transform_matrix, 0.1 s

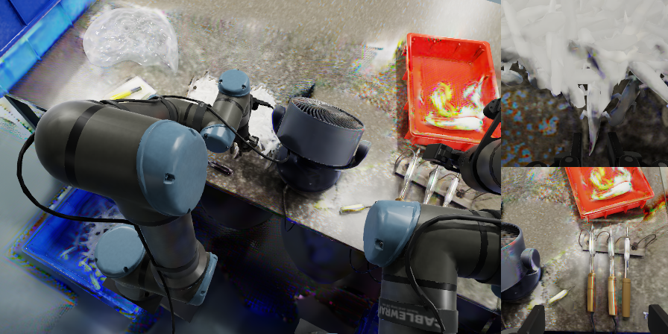R 379 -298 424, 48 3 -87, 3 -100 -1, 88. L 431 196 29, 0 0 -100, 18 -98 0, 25. Camera -69 -102 1022, 42 21 -88, 45 -89 0
right matrix: 0.875 0.029 0.484 0.379 0.018 -0.999 0.027 -0.298 0.484 -0.015 -0.875 0.424; gripper: 0.088
left matrix: 0.984 0.175 0.003 0.431 0.175 -0.984 -0.002 0.196 0.003 0.002 -1.000 0.029; gripper: 0.025

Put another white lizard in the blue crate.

left matrix: 0.985 0.173 0.002 0.430 0.173 -0.985 -0.002 0.197 0.002 0.002 -1.000 0.023; gripper: 0.024
